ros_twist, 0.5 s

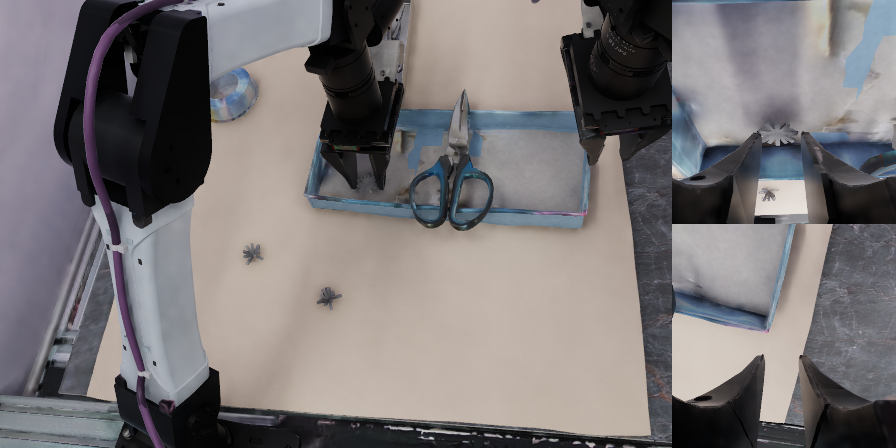R 345 -55 118, 25 13 -96, 26 -96 -6, 28. L 349 208 26, 1 0 -100, 1 -100 0, 28. Camera -82 -29 703, 45 32 -84, 24 -94 -23

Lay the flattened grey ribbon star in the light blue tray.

right_twist: {linear: {x: 0.000, y: 0.000, z: 0.000}, angular: {x: 0.00, y: 0.00, z: 0.00}}
right_gripper: {position: 0.029}
left_twist: {linear: {x: 0.001, y: 0.002, z: 0.001}, angular: {x: 0.00, y: -0.01, z: 0.00}}
left_gripper: {position: 0.043}
